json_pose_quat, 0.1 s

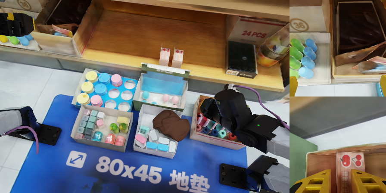R 218 -229 79, 65 28 -71, -7 -91 -42, 19. L 272 445 298, 82 0 -58, 0 -100 0, 93. Camera -125 -59 703, 46 10 -88, 21 -98 0
{"right": {"position": [0.218, -0.229, 0.079], "rotation": [0.190, -0.918, 0.104, -0.331], "gripper": 0.019}, "left": {"position": [0.272, 0.445, 0.298], "rotation": [0.000, -0.887, -0.002, -0.461], "gripper": 0.093}}

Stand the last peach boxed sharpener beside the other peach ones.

{"right": {"position": [0.219, -0.227, 0.083], "rotation": [0.195, -0.917, 0.108, -0.332], "gripper": 0.018}}
